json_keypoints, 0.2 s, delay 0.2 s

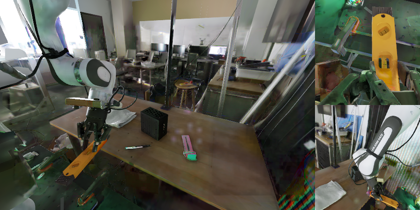R 252 12 67, -59 -20 -79, -30 95 -2, 40. Camera 61 -374 435, 79 42 -45, 48 -88 3
{"arm": {"points": [321.8, 36.0, 161.0, 260.5, -16.5, 67.2, 242.5, 41.3, 66.1]}}

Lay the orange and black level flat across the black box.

{"arm": {"points": [322.3, 34.7, 176.5, 254.4, 2.8, 82.3, 248.2, 22.5, 82.4]}}
